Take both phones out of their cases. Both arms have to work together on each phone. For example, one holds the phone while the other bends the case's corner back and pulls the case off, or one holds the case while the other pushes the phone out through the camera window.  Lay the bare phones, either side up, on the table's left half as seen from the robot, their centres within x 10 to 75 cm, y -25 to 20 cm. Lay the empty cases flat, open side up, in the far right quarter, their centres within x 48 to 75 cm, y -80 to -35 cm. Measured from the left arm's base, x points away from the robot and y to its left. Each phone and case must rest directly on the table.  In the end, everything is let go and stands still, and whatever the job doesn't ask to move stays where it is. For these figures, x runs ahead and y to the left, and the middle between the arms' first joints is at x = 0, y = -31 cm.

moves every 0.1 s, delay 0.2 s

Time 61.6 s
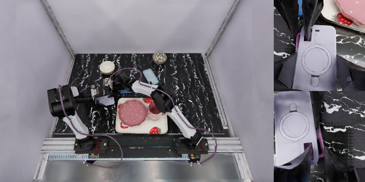C560 R445736378414550489488500599024 L441737367588540526529498404076

R501501498
hold
R501494499
R502488500
R503475500
R505462501
R513456505 L498500501
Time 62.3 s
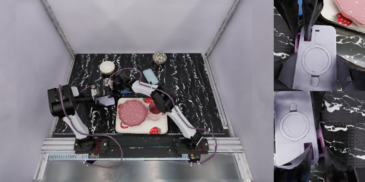C560 R445737378415551489488501599023 L441737367588540525528497404076

R521452508501499503500 L497501502
R530451517505500507500 L496502504499499503490
R535450522509500511500 L496501505497499503490
R534447536518501518500 L500489509487497500490
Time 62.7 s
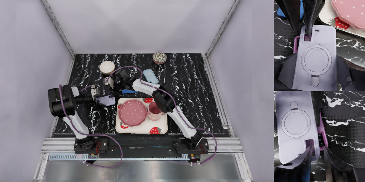C560 R450734377417555489489504599023 L443736366590537525528496404076

R531443549526503523500 L504476514479496498490
R532427562540506531540 L514467516464493494490
R536409569552508537540 L525465512450491490490
R544392562559509539540 L535466509437489487490
